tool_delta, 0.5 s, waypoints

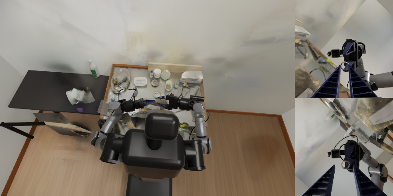R 95 1052 570, -92 24 32, -6 71 -71, 41. L 61 1057 569, 96 -25 16, -6 -70 -71, 19. Camera 1240, 1 87 49, 100 -1 0

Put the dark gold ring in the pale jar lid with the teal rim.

R495504509500500500493 L500500500500500500485
